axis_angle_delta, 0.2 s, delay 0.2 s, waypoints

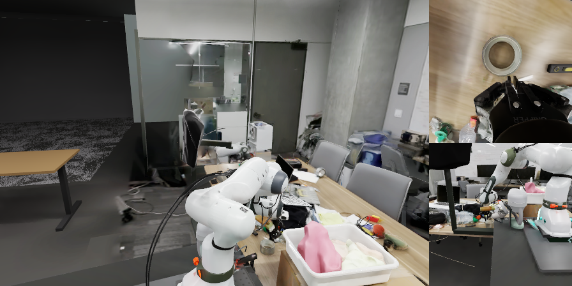R 488 454 37, 0 0 -100, -26 97 0, 11. Camera -202 -659 1029, 26 92 -28, 96 -27 0

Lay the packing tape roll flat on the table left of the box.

position: -4.7 -0.2 4.5; rotation: -0.70 0.33 0.64 0.5; gripper: 3.0
